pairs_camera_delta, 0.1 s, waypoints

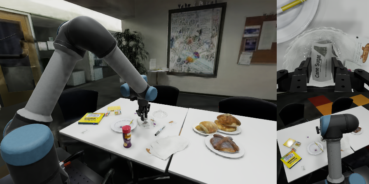R 41 180 968, 8 94 34, 65 -31 69, 29. Camera 527, -3 -96 -29

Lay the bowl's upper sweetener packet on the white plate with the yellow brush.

position x=-31 y=-31 z=+1 rotation rx=-0.3 ry=+12.9 rz=+5.0 grip=-10
